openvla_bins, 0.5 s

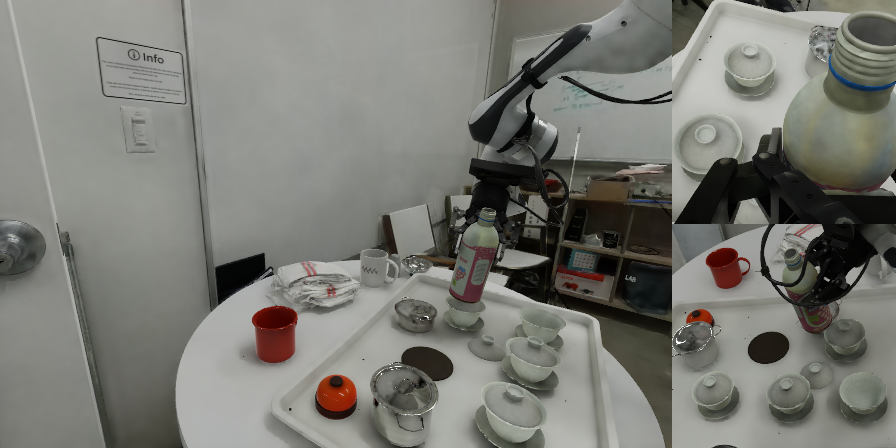R 280 61 650, -41 77 -49, -90 -25 36, 67. Camera 435, 2 -97 -26

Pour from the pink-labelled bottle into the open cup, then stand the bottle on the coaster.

165 113 146 147 127 135 81
